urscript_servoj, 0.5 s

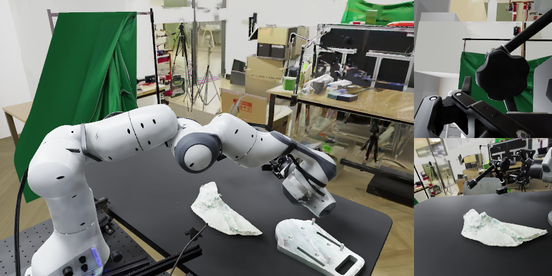R joints -30 75 -5 -55 97 76 142, 747 -135 199, 41 90 17, 4 17 -98, 83. Camera -191 -713 726, 64 65 -41, 71 -70 0
servoj([-0.5157, 1.3108, -0.0830, -0.9664, 1.6923, 1.3217, 2.4806])
rq_move(0)

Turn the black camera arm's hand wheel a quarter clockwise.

servoj([-0.5140, 1.2075, -0.1339, -1.1062, 1.6685, 1.3378, 2.4443])
